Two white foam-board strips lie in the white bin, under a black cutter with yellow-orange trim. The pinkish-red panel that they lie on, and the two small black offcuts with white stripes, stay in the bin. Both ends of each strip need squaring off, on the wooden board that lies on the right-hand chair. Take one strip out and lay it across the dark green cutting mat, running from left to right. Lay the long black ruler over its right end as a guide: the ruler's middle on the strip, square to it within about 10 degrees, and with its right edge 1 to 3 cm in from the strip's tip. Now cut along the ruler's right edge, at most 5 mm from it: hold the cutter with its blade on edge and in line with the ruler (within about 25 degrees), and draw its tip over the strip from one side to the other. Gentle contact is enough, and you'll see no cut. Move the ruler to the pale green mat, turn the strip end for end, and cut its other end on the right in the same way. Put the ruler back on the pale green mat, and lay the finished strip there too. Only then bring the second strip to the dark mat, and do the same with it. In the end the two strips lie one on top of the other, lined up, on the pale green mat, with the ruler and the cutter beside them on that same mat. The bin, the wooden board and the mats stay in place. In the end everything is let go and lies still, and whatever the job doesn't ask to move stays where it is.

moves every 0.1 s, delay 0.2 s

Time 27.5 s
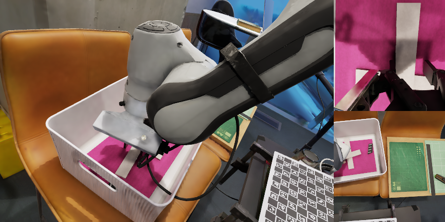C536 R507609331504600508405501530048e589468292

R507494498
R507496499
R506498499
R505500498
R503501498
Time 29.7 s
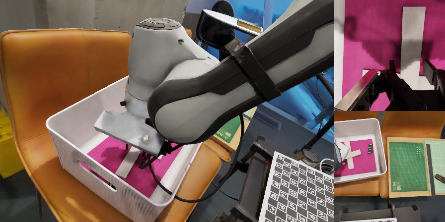C536 R509608329506600507405503530048e589467290

R493513503
R492510504
R492509504
R492509504500500502460
R492509504500500502460
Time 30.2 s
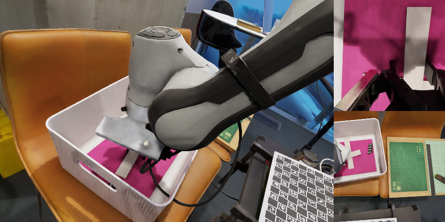C536 R510611329506600507405504530048e588468291

R494509503500500501460
R496509502500500501464
R498509502499500500470
R499509502499500500470
R499509501500500500470
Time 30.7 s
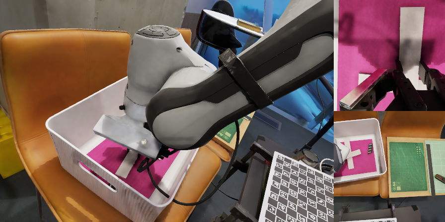C536 R508611330504600507405502530030e588469291

R500509501
R500509501
R500509501
R500509501
R500502501
R500495501
R500478501
R501462501
R502449501
R506441499
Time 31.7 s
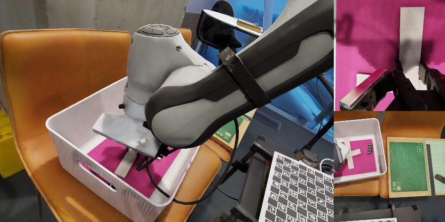C536 R507610330503600507405501530030e588468291

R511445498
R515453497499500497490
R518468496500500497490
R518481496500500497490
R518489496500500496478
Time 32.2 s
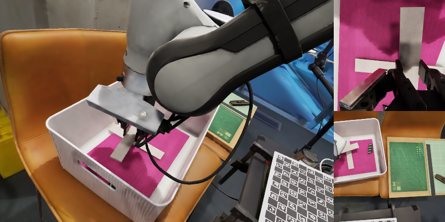C536 R503594331501600506405499530026e592461290

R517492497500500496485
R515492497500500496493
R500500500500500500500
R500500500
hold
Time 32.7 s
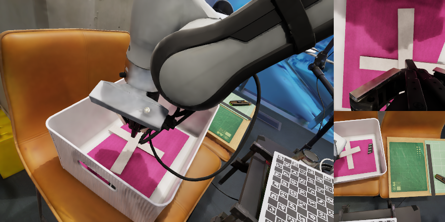C536 R505593331502600506405500530000e593459290

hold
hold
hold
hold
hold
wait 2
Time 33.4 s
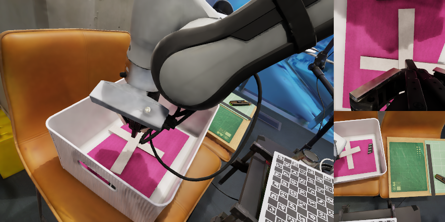C536 R505593330502600506405500530000e593459290

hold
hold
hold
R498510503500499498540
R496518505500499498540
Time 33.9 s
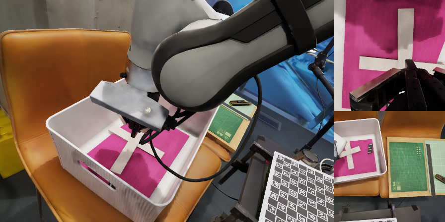C536 R504593331501600506405499530000e593459290

R495520506500499498540
R494523506500499498536
R492523505500499498527
R491521505500499499518
R491519505500499499509
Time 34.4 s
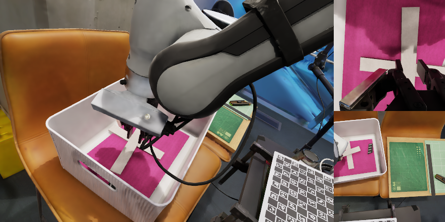C536 R506597331503600506404501529034e592461290

R491517505
R491513505
R491512505
R491512505
R492513504
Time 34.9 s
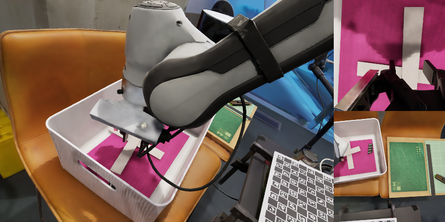C536 R506602331505600506404503528048e590465290

R492512504
R492510504
R492507504
R492505504
R492504504
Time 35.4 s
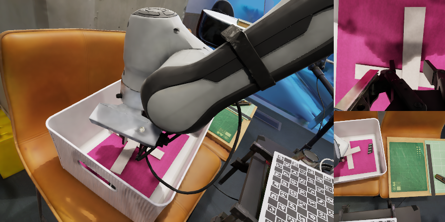C536 R505605331505600506404503528048e589467291

R493504504
R494504504
R496504503
R498503501
hold
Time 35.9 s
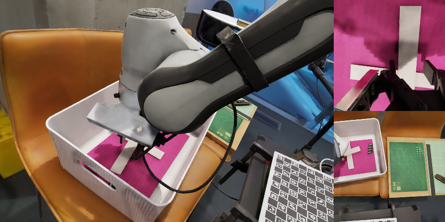C536 R504606332504600507404502528048e588469291

R501499497
R502498496
R502498497
R502498498
R502498499
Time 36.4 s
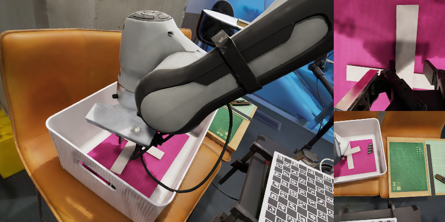C536 R503607332504600507404502528048e588470291

R502498499
R502498500
R502498500
R502502499
R503507499
R503511498
R503515499
R502517499
R501518500
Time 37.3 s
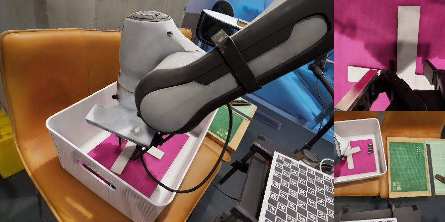C536 R503607332505600506404503528048e588470292

R499515501
R497511502
R495508502
R494506503
R493506503502500502460
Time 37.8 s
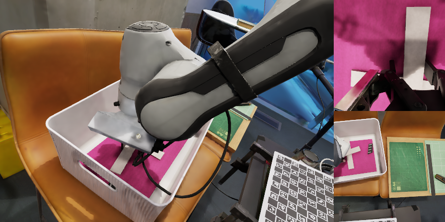C536 R505611331507600505404505528048e587472292

R494506502502500502460
R496505502502500501460
R501505500501500500464
R501506500501500500470
R501506500501500500470
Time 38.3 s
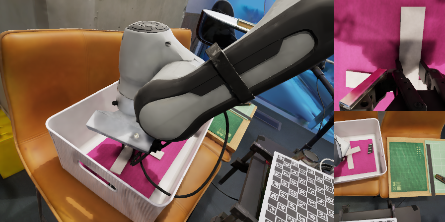C536 R504611332505600506404503528030e587472292

R501505500501500500470
R501505500
R501505500
R501505500
R501505500
R501498500
R501491500
R501474500
R501457500
R502445500
R505437499
R511442497
R516449496500500496490
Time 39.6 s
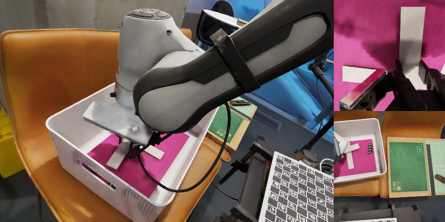C536 R500604333502600507404500528030e588470291

R518464495500500496490
R518476495500500496490
R518484496500500496490
R517488496500500496490
R516488497500500497490
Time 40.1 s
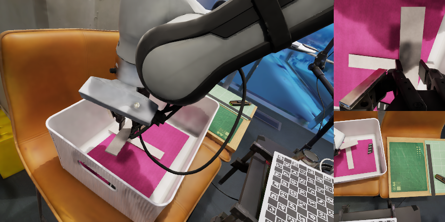C536 R499593333502600507404500528030e591463290

R515487497500500497490
R513487497
R509489498
R506493499
R503498500
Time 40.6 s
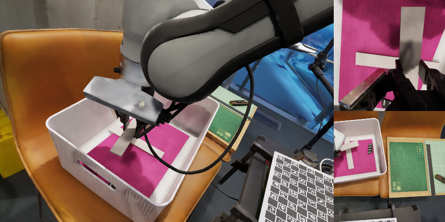C536 R503591332504600507404502529030e592460289

R501502501
R499503502
R497503502
R496502502
R496502502
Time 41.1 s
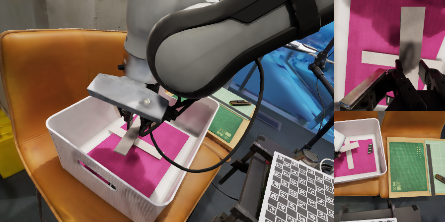C536 R505589331505600506404503529030e593458289

R496502502
R496502502
R496502502
R496502502
R497488503
R499473505
R507453512500502501490
R517435517499503500490
R530428524498504500490
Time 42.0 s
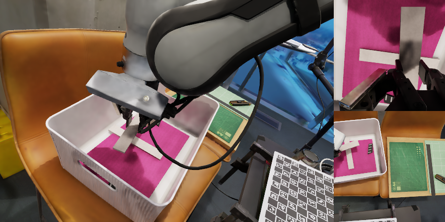C536 R503587333504600507404502528030e594457289

R541428528497505500490
R548445529496505500490
R550462527496504500490
R548475524496504500490
R537486512496503499490
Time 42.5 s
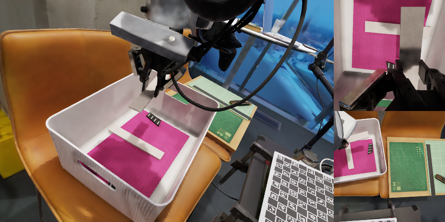C536 R510564346503600508406500534030e603446290

R535490512496502500490
R535491514496502500490
R538491519496503501490
R532491515496503501490
R533492516496503502490
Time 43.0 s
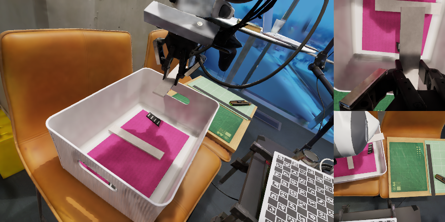C536 R522560357504600507407501538030e609442293

R533493517495503502490
R535495520495503502490
R529495515496502503490
R530496516496502503490
R530496516496503503490
